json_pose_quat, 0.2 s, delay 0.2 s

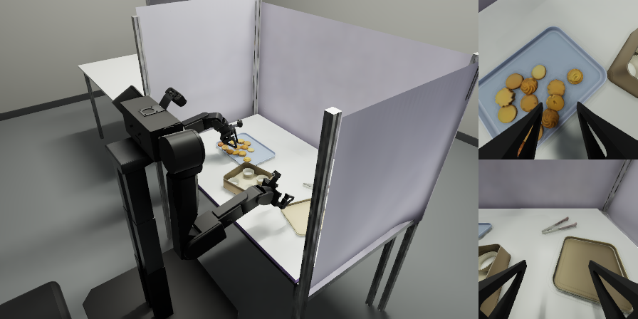R 446 -225 106, 94 0 -35, 0 -100 0, 99. L 531 249 81, 45 -35 -82, -65 -76 -3, 53. Camera -396 -1059 1075, 49 67 -56, 81 -59 0
{"right": {"position": [0.446, -0.225, 0.106], "rotation": [0.002, -0.823, 0.001, -0.569], "gripper": 0.099}, "left": {"position": [0.531, 0.249, 0.081], "rotation": [0.092, 0.893, -0.335, 0.285], "gripper": 0.053}}

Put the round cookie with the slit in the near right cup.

{"right": {"position": [0.446, -0.227, 0.107]}, "left": {"position": [0.539, 0.255, 0.065], "rotation": [0.100, 0.892, -0.367, 0.245]}}
